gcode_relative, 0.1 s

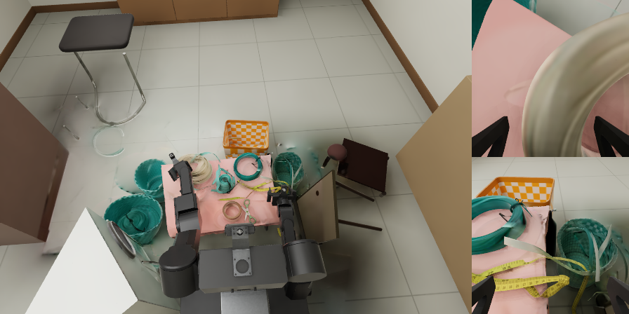R 442 -230 104, 93 -1 -37, -2 -100 -3, 99. L 617 315 46, 35 21 -91, 52 -86 0, 75. Camera -161 7 1383, 54 -1 -84, -6 -100 -3

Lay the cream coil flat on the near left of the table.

T2 G91 G1 X0.0 Y0.0 Z-3.2
